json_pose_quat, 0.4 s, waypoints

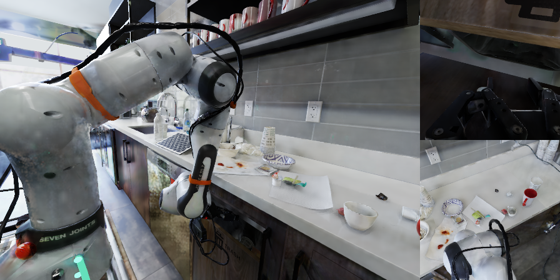R 550 26 -207, 86 -32 -40, 23 94 -26, 54. Camera 17 -424 289, 63 75 -21, 77 -64 3
{"arm": {"position": [0.550, 0.026, -0.207], "rotation": [0.521, 0.029, 0.835, -0.171], "gripper": 0.054}}

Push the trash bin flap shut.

{"arm": {"position": [0.483, 0.001, -0.192], "rotation": [0.435, 0.042, 0.888, -0.146]}}
